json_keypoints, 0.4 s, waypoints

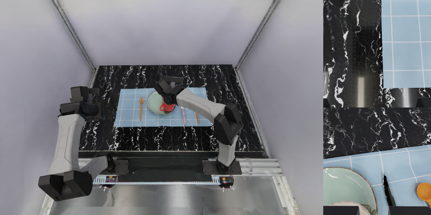R 368 -56 124, 70 -22 -68, -22 -97 9, 4. L 220 339 173, 49 1 -87, 0 -100 -1, 30. Camera -116 9 853, 51 1 -86, 0 -100 -1
{"right": {"points": [283.8, -29.4, 205.6, 370.3, -44.1, 122.9, 365.0, -67.4, 125.0]}, "left": {"points": [160.3, 337.6, 277.6, 219.8, 314.2, 172.9, 219.6, 364.4, 173.6]}}

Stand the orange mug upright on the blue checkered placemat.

{"right": {"points": [396.7, -116.8, 230.9, 468.5, -174.2, 153.2, 454.4, -188.4, 153.2]}, "left": {"points": [160.5, 337.5, 277.4, 219.9, 313.3, 172.7, 219.7, 365.0, 173.4]}}
